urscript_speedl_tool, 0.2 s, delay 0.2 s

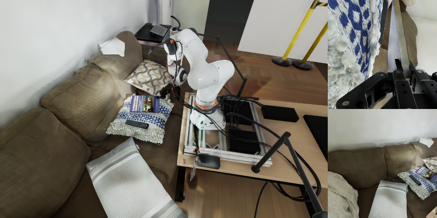R -49 896 1004, -68 14 -72, -1 -98 -18, 11. Camera 1105, 0 71 70, 100 0 0

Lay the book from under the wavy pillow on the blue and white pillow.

speedl(in_tool([0.002, -0.033, 0.013, 0.03, 0.00, 0.00]), a=5)
rq_move(255)
